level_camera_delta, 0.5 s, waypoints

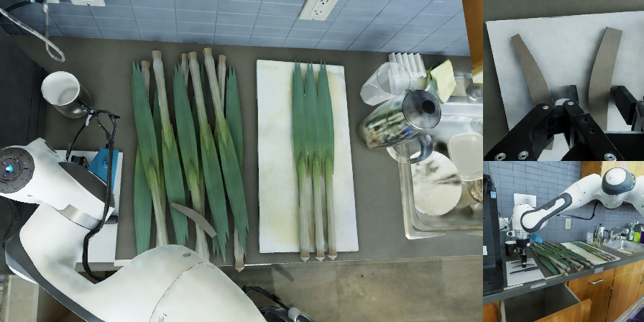R -259 853 75, -1 100 1, -9 1 -100, 44. Camera 998, 14 97 18, 99 -14 0

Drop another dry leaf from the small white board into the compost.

R501500498499501500460
